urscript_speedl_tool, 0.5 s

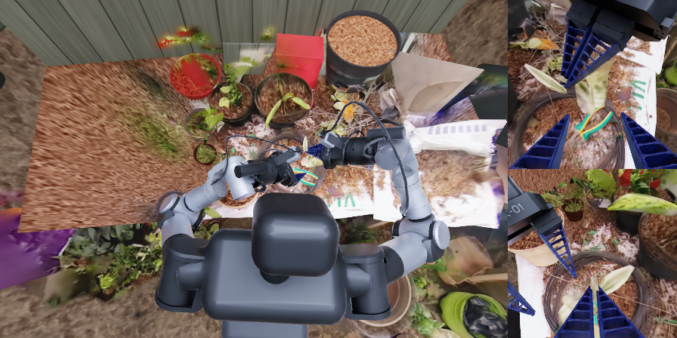R 187 921 379, -78 57 26, 31 -1 95, 7. L 159 939 331, 78 53 33, 41 -2 -91, 64. Camera 1157, 0 95 32, 100 0 0

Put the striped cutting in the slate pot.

speedl(in_tool([0.000, 0.000, 0.000, 0.00, 0.00, 0.00]), a=5) # right
rq_move(255) # right
speedl(in_tool([0.003, -0.001, 0.017, 0.01, 0.00, -0.01]), a=5) # left
rq_move(98) # left
